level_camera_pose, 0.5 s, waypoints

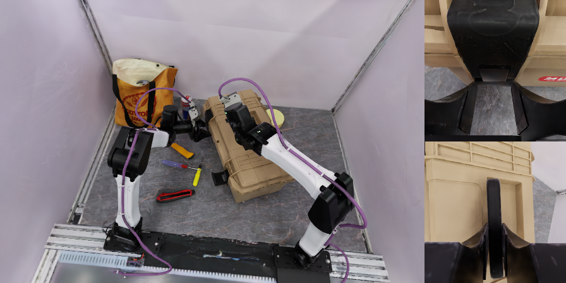R 142 707 534, 7 56 83, 87 -44 22, 18. L -1 853 625, 92 21 31, 32 0 -95, 50. Camera 953, 2 84 55, 100 -3 0
R535677383507556583587456522018 L500713406592521531532500405050

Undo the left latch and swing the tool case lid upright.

R535677383507557582587456523003 L493708404590531529531499405046
